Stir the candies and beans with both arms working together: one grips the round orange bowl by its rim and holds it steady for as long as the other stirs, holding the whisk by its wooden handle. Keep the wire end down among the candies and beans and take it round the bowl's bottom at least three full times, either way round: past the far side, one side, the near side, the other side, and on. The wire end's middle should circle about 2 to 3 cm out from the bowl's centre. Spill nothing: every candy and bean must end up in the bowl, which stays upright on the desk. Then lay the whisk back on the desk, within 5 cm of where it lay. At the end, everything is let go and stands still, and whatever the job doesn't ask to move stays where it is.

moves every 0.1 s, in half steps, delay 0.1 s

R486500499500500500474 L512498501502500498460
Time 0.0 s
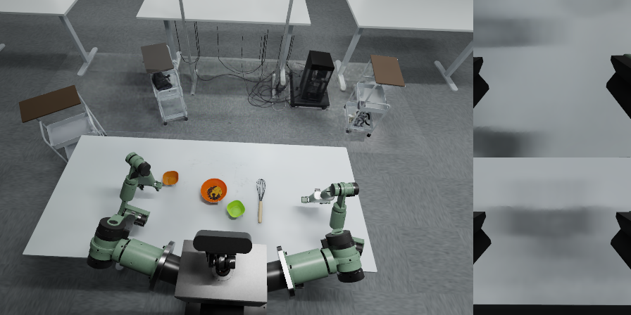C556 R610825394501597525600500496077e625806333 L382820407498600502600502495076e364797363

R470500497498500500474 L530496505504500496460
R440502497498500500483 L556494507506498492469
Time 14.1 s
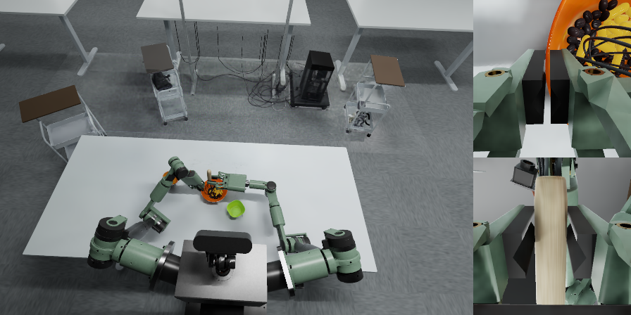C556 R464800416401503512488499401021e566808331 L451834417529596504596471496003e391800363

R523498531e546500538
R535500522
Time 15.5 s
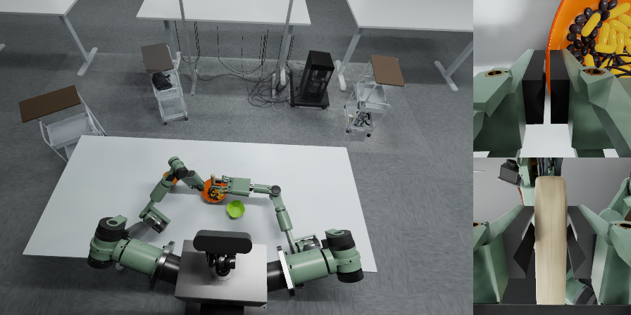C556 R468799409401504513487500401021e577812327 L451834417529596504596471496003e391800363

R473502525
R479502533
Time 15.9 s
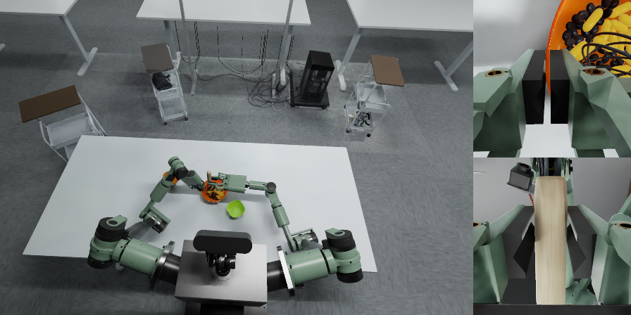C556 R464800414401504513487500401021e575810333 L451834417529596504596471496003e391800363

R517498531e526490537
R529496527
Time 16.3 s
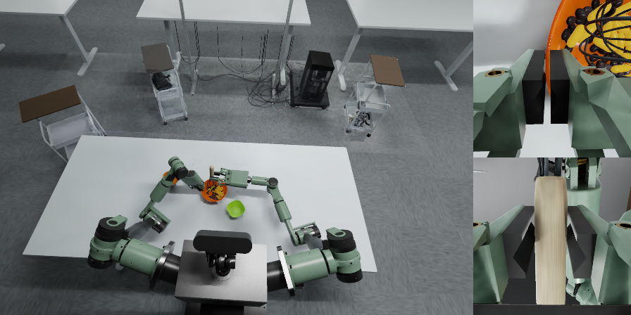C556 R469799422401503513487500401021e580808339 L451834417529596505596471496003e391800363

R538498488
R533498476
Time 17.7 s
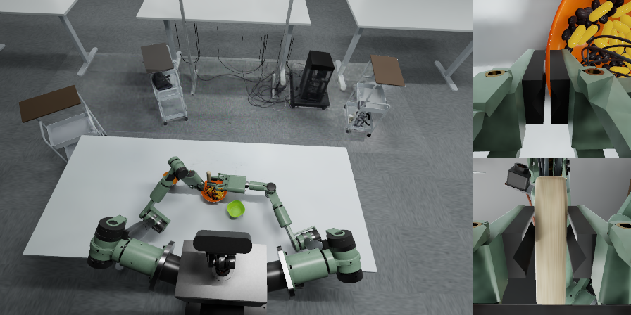C556 R464800414401504513487500401021e579811334 L451834417529596505596471496003e391800363

R514498535e516488535
R525496531e523490531
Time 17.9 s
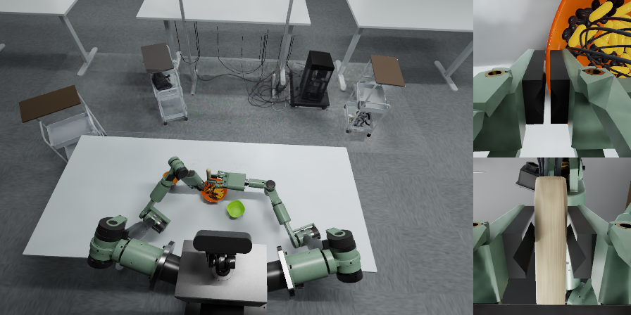C556 R464800417401503512487499401021e579809337 L451834417529596505596471496003e391800363

R535496520
R538496508
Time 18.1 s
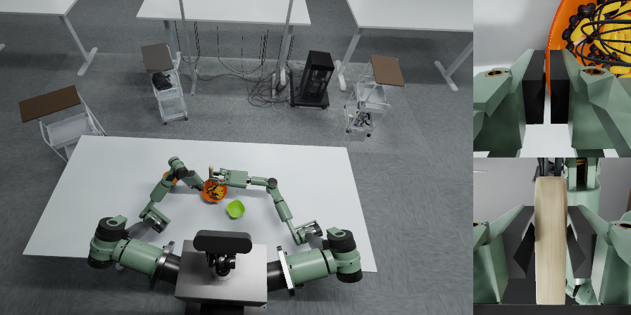C556 R467799421401503513487499401021e582808340 L451834417529596505596471496003e391800363

R538498492
R535498480
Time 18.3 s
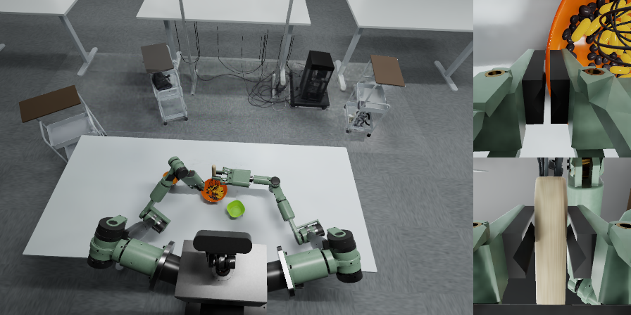C556 R471799421401504513487500401021e584809340 L451834417529596505596471496003e391800363

R525498471
R514498465
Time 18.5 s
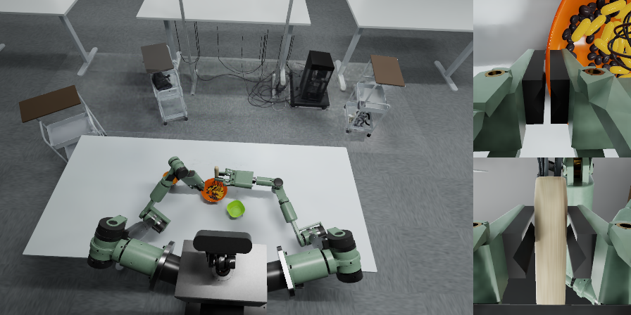C556 R475798418401503513487500401021e587810336 L451834417529596505596471496003e391800363

R500500464
R488502462
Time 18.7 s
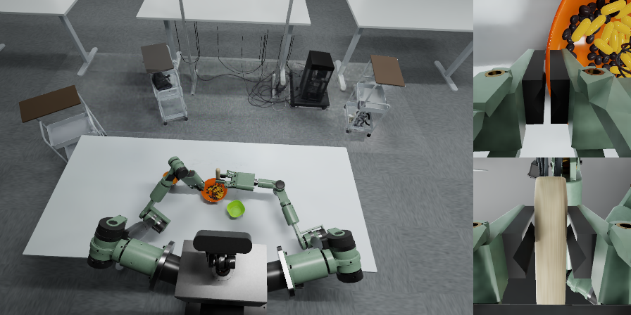C556 R476798415401503513487500401021e588811334 L451834417529596505596471496003e391800363

R477504469
R467502477
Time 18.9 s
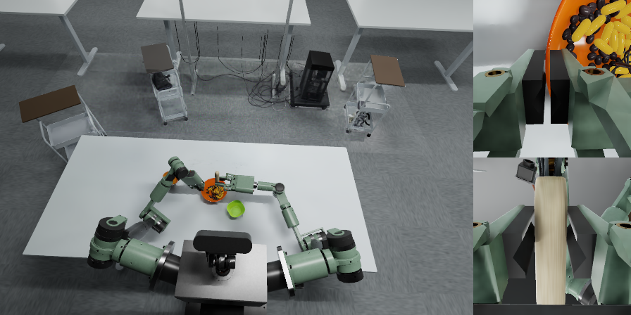C556 R473799410401504513487500401021e587813331 L451834417529596505596471496003e391800363

R464502494
R460504504
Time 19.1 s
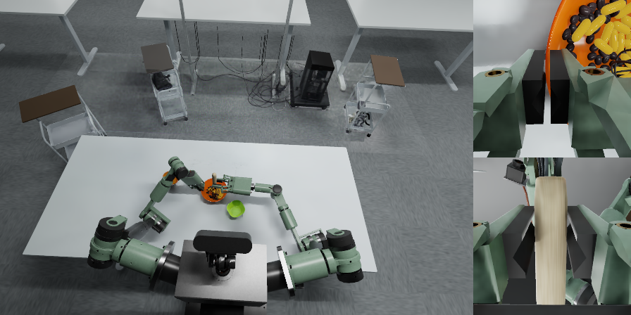C556 R471799409401504513487500401021e586813330 L451834417529596505596471496003e391800363

R465504518
R471502527
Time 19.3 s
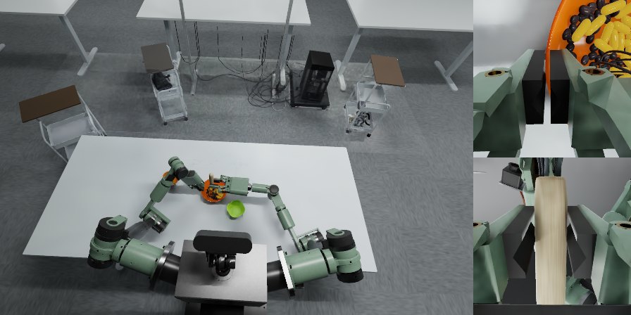C556 R466800410401504513487499401021e583812331 L451834417529596505596471496003e391800363

R484500535
R496502540
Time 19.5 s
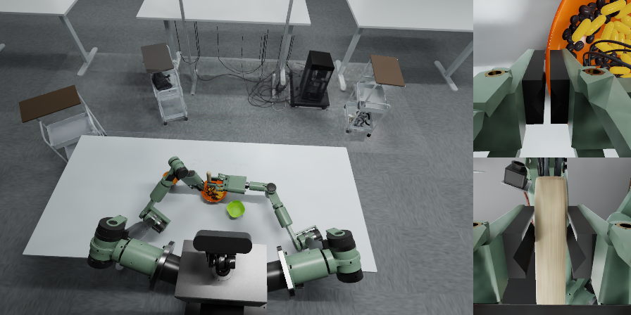C556 R464800413401504513487500401021e581811334 L451835417529596505596471496003e391800363

R510498536
R522496533e519488531
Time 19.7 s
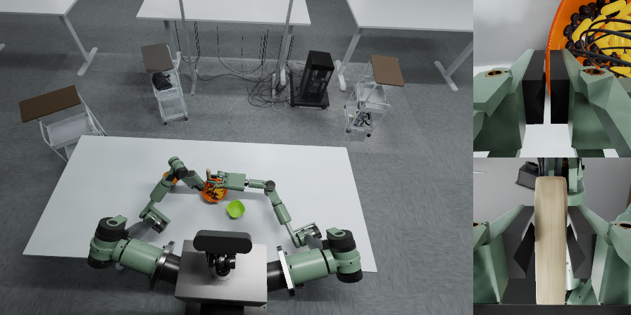C556 R463800417401504513487499401021e580809337 L451835417529596505596471496003e391800363

R533498525e527494523
R539496512
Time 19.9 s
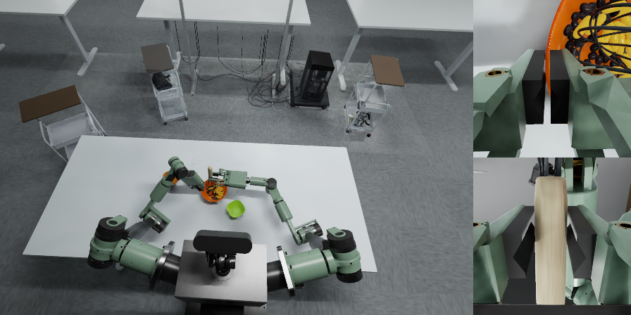C556 R467799421401503513487499401021e583808340 L451835417529596505596471496003e391800363

R538496498
R537498486
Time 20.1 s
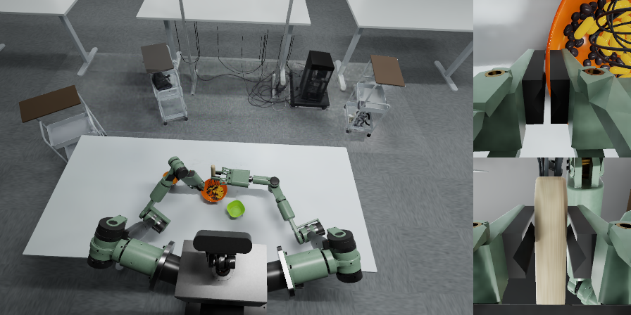C556 R471799421401504513487500401021e586809340 L451835417529596505596471496003e391800363

R527498479
R519498475
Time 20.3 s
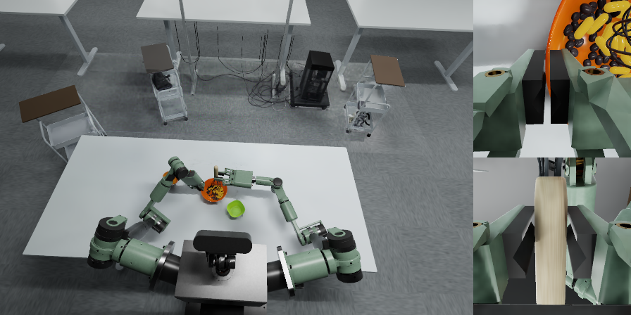C556 R474798419401503513487500401021e588810338 L451835417529596505596471496003e391800363

R509500478
R503502482
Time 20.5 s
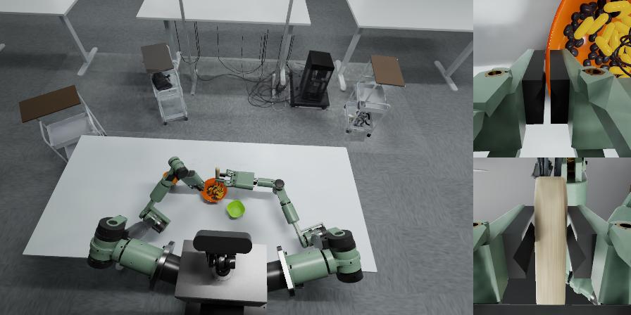C556 R476798417401503513487500401021e589811336 L451835417529596505596471496003e391800363

R502500490
hold
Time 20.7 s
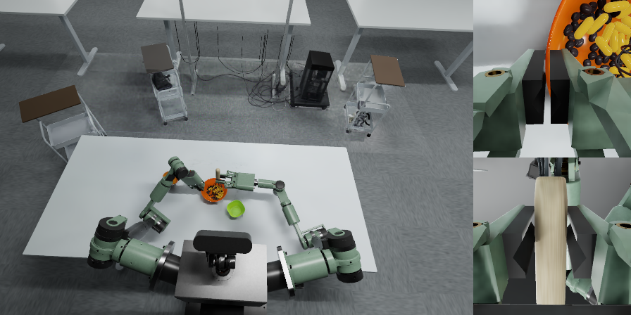C556 R476798415401503513487500401021e590811335 L451835417529596505596471496003e391800363

hold
hold
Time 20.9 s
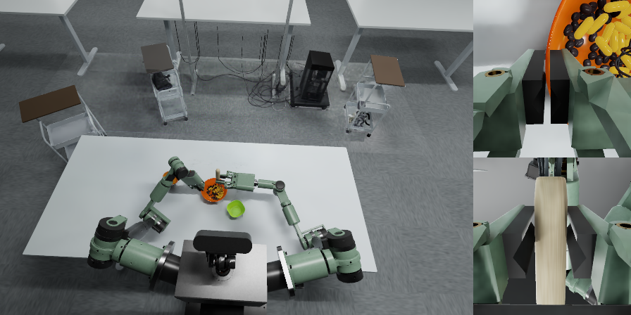C556 R476798415401503513487500401021e590811335 L451835417529596505596471496003e391800363

R500486500
R500472500
R504446502
